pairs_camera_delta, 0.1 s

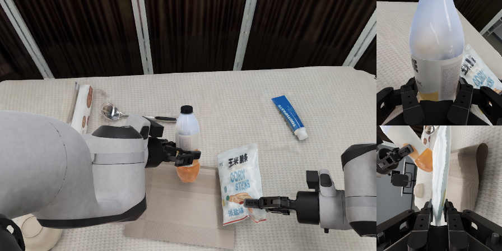R 162 198 780, -91 4 41, 39 37 84, 16. L -1 67 823, 74 2 67, 63 29 -72, 55. Camera 878, 0 -51 -86

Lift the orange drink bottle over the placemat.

R: position x=-45 y=+8 z=+5 rotation rx=+1.0 ry=-1.9 rz=-3.9 grip=-1 | L: position x=-22 y=-4 z=-18 rotation rx=+7.0 ry=+5.4 rz=+4.2 grip=-21
